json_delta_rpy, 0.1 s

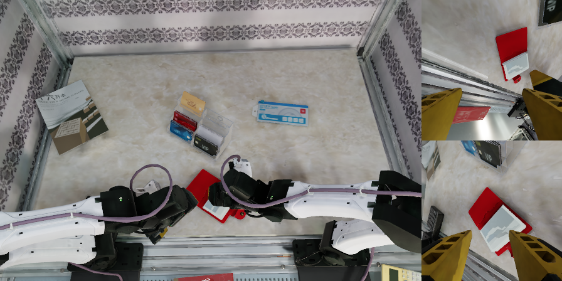R 157 -22 72, 41 47 -78, 13 -88 -46, 58. L 85 103 103, 24 -33 -91, 54 -74 41, 92. Camera -159 -12 942, 49 2 -87, -1 -100 -4

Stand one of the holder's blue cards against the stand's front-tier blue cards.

{"right": {"position": {"x": -11.7, "y": -9.0, "z": -2.8}, "rotation": {"roll": -3.3, "pitch": -3.5, "yaw": 5.8}}, "left": {"grip": 1.00}}
